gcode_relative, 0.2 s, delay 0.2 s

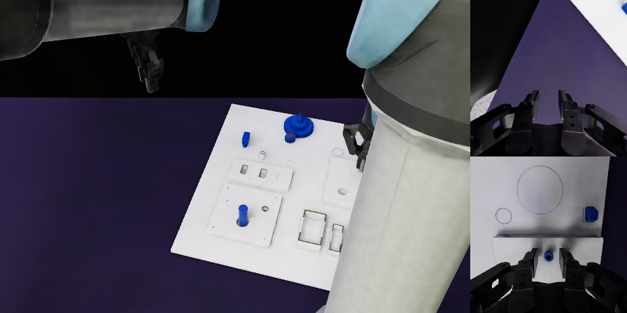R 471 -260 45, 0 0 -100, -27 -96 0, 28. L 620 158 128, 0 0 -100, -87 -49 0, 26. Camera -115 -3 713, 67 0 -74, -1 -100 0

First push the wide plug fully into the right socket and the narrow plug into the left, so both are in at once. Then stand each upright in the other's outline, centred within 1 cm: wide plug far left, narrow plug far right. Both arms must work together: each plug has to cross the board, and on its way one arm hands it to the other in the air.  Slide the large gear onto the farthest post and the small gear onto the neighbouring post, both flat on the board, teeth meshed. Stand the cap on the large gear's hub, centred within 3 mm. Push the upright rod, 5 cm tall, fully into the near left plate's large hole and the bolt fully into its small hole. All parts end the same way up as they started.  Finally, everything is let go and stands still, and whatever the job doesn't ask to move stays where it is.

T1 G91 G1 X0.0 Y0.0 Z0.0 A0.0 B0.0 C0.0 S25.9
T2 G91 G1 X0.0 Y0.0 Z0.0 A0.0 B0.0 C0.0 S26.2
